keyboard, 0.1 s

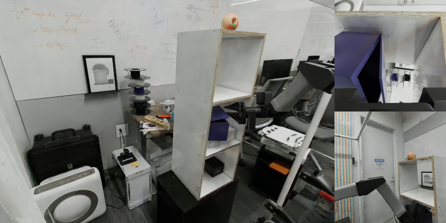R 326 318 823, -94 18 30, -19 -98 2, 31. Camera 239, 1 38 93, 100 -3 0

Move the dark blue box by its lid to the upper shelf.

> a3 r1 w1 e1 x8
